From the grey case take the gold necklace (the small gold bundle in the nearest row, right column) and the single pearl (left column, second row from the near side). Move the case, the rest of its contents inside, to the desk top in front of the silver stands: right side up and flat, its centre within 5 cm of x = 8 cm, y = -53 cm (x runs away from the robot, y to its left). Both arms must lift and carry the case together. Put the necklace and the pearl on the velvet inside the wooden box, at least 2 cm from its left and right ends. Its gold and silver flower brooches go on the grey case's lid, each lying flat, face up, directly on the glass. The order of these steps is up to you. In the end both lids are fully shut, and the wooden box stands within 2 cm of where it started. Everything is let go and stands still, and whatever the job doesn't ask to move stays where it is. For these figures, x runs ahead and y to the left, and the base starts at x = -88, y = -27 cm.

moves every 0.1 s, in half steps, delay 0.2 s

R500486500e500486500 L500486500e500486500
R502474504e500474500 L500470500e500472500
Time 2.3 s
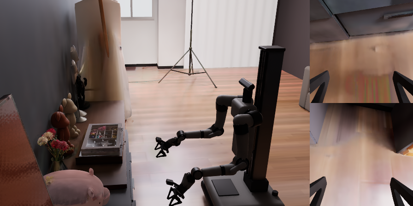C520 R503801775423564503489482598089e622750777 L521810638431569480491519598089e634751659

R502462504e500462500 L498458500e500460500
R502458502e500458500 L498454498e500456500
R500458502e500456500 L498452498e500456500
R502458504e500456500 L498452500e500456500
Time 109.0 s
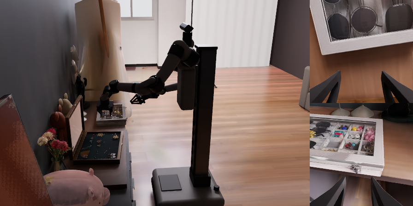C520 R455701796409534477475501597035e582656805 L419695707500597526600502492056e501625664

L495520421488500497500
L498524432486488499500
L502528436486484501500
L504532434488482501500
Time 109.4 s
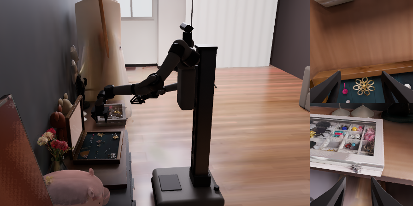C520 R455701796409534476475501597035e582656805 L416698689501598518600501491056e501622662

L506534436488482499500
L509534445490486497500
L505518470494492499500
L499504490
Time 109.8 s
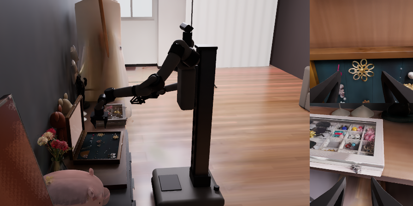C520 R455701796409534476475501597035e582656805 L416703678499599511600501501056e502622661

L501504494
L500502496
L500502498
L502502496
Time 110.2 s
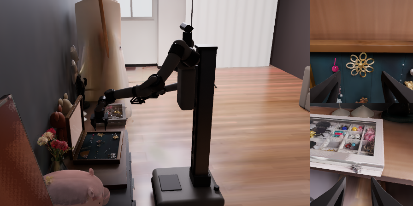C520 R455701796409534476475501597035e582656805 L416704677499600510600501503056e502623661

L502502498
L500502496
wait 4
L500512498
L498522498500496498500
L498528500
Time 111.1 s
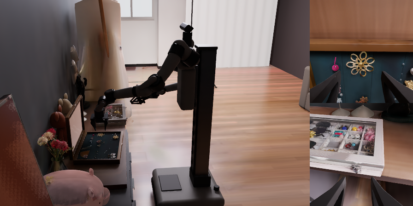C520 R455701796409534476475501597035e582656805 L416704676499600509600501504056e502623661

L499526512
L497516516
L497514510
L497514508
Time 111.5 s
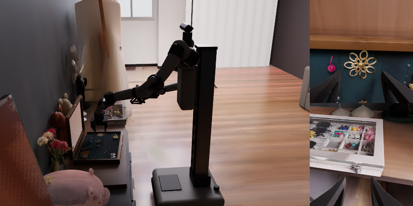C520 R455701796409534477475501597035e582656805 L416708675500600508600500506056e501624663

L499516510
L501516510
L499514510
L499512508
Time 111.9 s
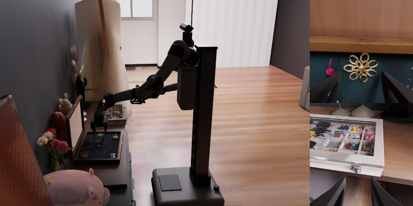C520 R455701796409534477475501597035e582656805 L416710675500600508600500506056e500625665

L499510510
L499508510
L497506510
L499506508
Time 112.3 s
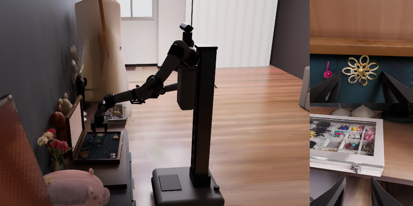C520 R455701796409534477475501597035e582656805 L416711675500600508600500506056e500625665

L501506510
L501506510
L499506508
L499504508
L501506508
L501504506
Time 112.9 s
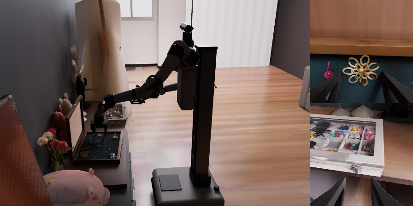C520 R455701796409534476475501597035e582656805 L416711675499600509600500506056e500625666

L502504504
L502506502
L502504502
L502504504
L502504500
L502504498
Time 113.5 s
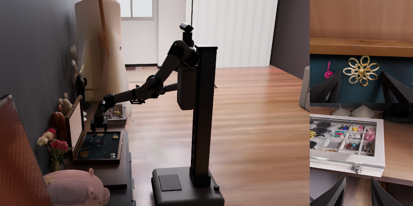C520 R455701796409534476475501597035e582656805 L416711675499600509600500506056e500625666

L502504500
L502504502
L502504500
L502504500500500500495
L502504500500500500495
L502506498500500500492
L502504496500498500492
L500502496500498500492
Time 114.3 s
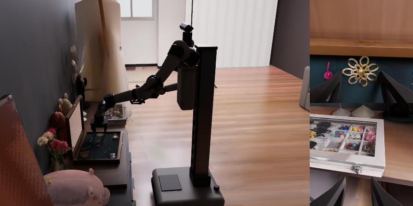C520 R455701796409534476475501597035e581656805 L416711675499600509600500506051e500625666

L500504496500500500492
L500502496500500500495
L501502494500498500495
L501502494500498500506
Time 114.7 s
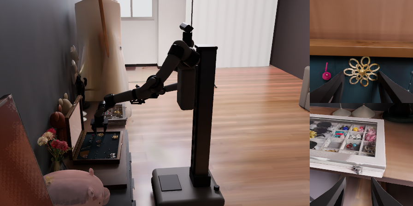C520 R455701796409534476475501597035e581656805 L416711675499600509600500506046e500625666

L501502494
L501502494
L500502496
L500502496
L500502496
L501502494
L501502494
L500502496
L500502496
L500502496
L500504496
L500502496
L501502494500498500514
L501502494500498500509
L501502494
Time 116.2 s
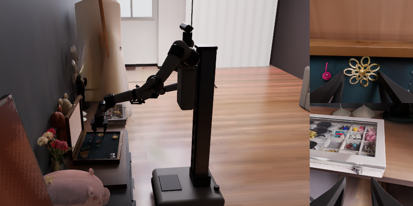C520 R455701796409534476475501597035e581656805 L416711675499600509600501506050e500625666

L503502494
L503502494
L500502498
L500502500
L500500504
L502500504
L501502506
L502504504
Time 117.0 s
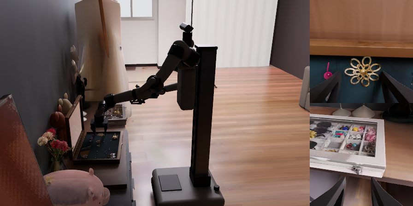C520 R455701796409534476475501597035e581656805 L416711675498600510600501506055e500626665

L502504504
L500502504
L502502504
L502502504
L502504502
L502504502
hold
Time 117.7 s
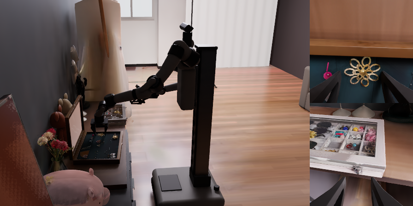C520 R455701796409534476475501597035e581656805 L416711675498600509600501506055e500626665

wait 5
L502502504
L501500508
L503502508
L501504510
L499504506
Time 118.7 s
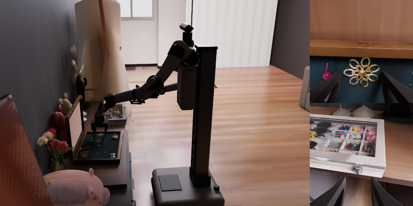C520 R455701796409534476475501597035e581656805 L417711676499600509600500506055e500626665

L499504506
L497502508
L497502506
L497502506
L497502508
L497502508
L497502508
L497502506
L497502506
L497502506
L498502504
hold
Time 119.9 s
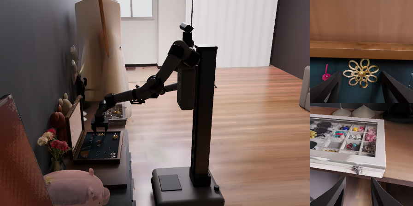C520 R455701795409534476475501597035e581656805 L417711677499600509600500506055e501626665

hold
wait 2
L500502498500500500495
L500502498500500500495
L500502498498500500492
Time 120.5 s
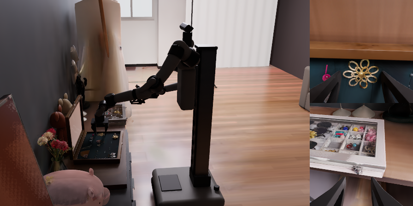C520 R455701795409534476475501597035e581656805 L417711677499600509600500506054e501626665

L500502496498500500492
L498502496498500500492
L501502490498500500492
L499500488498500502495
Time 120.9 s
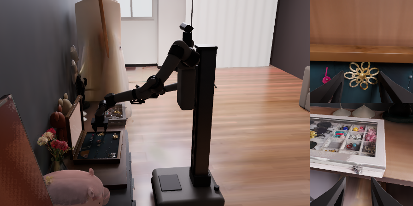C520 R455701795409534476475501597035e581656805 L416711678499600510600500506047e501626666

L501500488498500502495
L503502488498498500506
L501502490
L501502490
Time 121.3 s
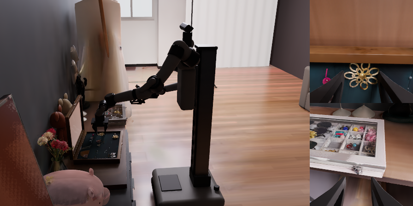C520 R455701796409534476475501597035e581656805 L417711679499599510600501506046e501626666

L499500490
L499500492
L499500492
L499500494
L499500494
L499500494
L499500494
L498500496
L498500496
L498500496
L498500496
L498500496
L498500496
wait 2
L500502504
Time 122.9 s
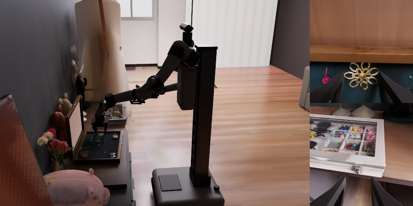C520 R455701796409534476475501597035e581656805 L417711678499600510600500506046e501626665

L499502506
L498502504
L500488504
L499472506
L502460502
L498452500
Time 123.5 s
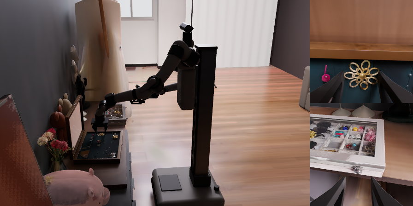C520 R455701796409534476475501597035e581656805 L417710678499600509600500506046e501625664

L500452504
L505456513
L518468542
L526476565
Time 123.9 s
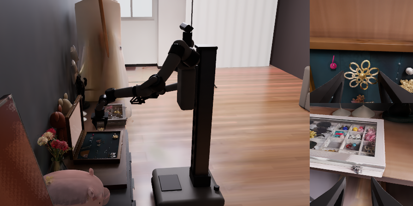C520 R455701796409534476475501597035e581656805 L417701679499600509600501507046e503623660

L539482596502500498500
L545484613502498498500
L548486621502498498500
L546484625502498500500
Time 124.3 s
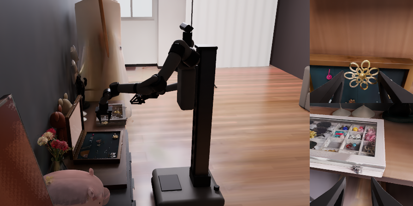C520 R455701796409534476475501597035e581656805 L424696695499600508600501509046e504623659

L538484626
L529486617502500502500
L513496594
L503506587
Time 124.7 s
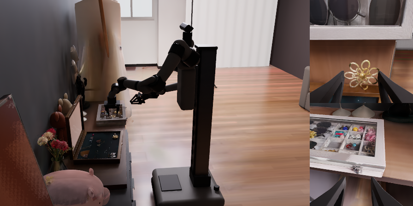C520 R455701796409534476475501597035e581656805 L433695717500600508599499512046e502625665

L494516580
L492522578
L495526566
L497526554
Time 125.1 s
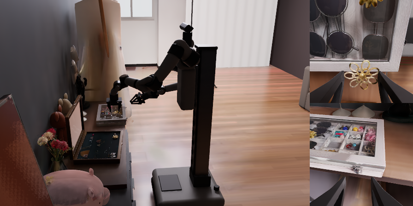C520 R455701796409534476475501597035e581656805 L433697732499600509599500512046e498627675

L497528528
L499530514
L497524508
L497518508
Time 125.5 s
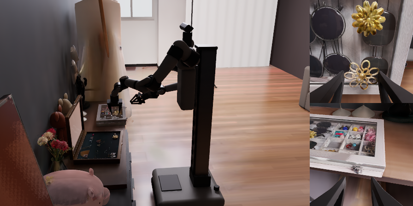C520 R455701796409534476475501597035e581656805 L433702737500600509599499512046e497630682

L493506509
L493500509
L495498510
L495498508
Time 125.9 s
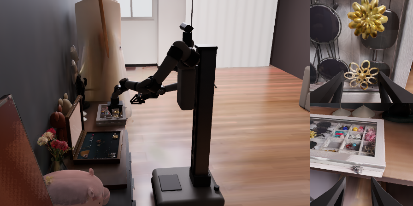C520 R455701796409534476475501597035e581656805 L433705737500600508599499512046e498631683

L495498508
L497498508
L497500506
hold
hold
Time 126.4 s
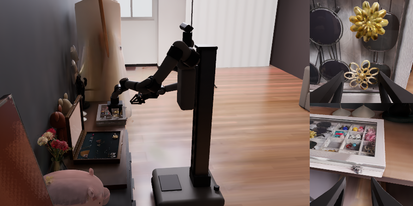C520 R455701796409534476475501597035e581656805 L433705738499600509599500511046e498631683

hold
hold
L500502500500500500514
L500502500500500500511
L500502498500500500507
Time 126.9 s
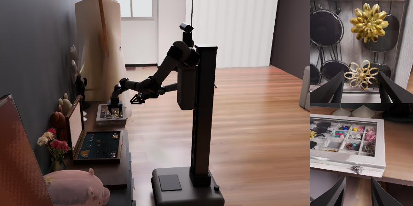C520 R455701796409534476475501597035e581656805 L433705738499600509599500511051e498631684

hold
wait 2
L500484498
L500466500
L500448496
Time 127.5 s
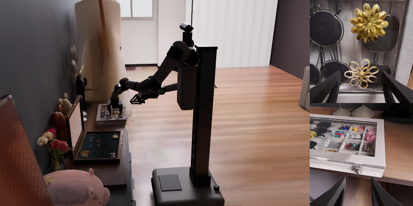C520 R455701796409534476475501597035e581656805 L433704739499600509599500511057e497630683

L501438490
L496438463498500502500
L488440441495502506500
L479438407493500509500
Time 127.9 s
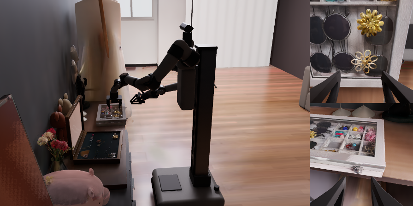C520 R455701796409534476475501597035e581656805 L431691738496599510599503510057e497625678

L473434391495500514500
L467428382494500516500
L469428382493500513500
L473430387493502513500
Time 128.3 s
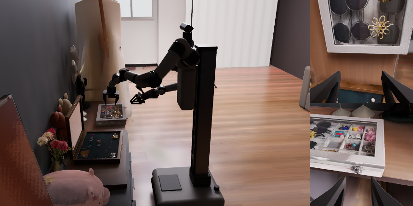C520 R455701796409534476475501597035e582656805 L425677718485599506599514509057e499617665

L471428389494502516500
L471428387494500516500
L471430387494500516500e537450447
L468430392494500516500e535452455
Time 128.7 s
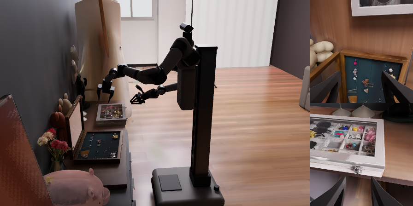C520 R455701796409534476475501597035e582656805 L418662697474597502596526506057e506609652

L466428392494500516500
L450448411495500510500
L439474430498500504500
L426494455
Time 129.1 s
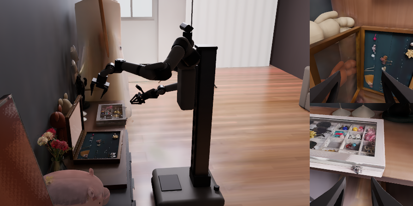C520 R455701796409534476475501597035e581656805 L409648676463593499593537504057e509602646

L420502474
L429510487
L438512496
L457526504
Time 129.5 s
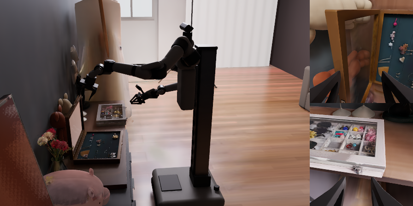C520 R455701796409534476475501597035e581656805 L394648665463593499593537505057e503602652

L473538509
L481540510
L485538509
L493526505
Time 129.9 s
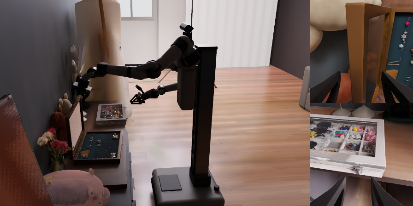C520 R455701796409534476475501597035e581656805 L387653665463593499593537504057e497603660

L497510506
hold
hold
hold
